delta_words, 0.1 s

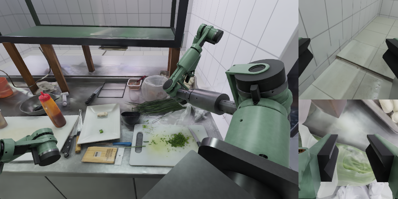R 226 466 811, -7 97 22, 88 -4 46, 32. L -626 455 139, -83 25 -49, -51 0 86, 74. Base. Head -41 37. Camera 631, 0 60 80, 100 1 0

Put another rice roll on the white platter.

R right 22 down 26 away 39 tipnear 2 ccw 7 tipright 1 open 1 L right 0 open 1
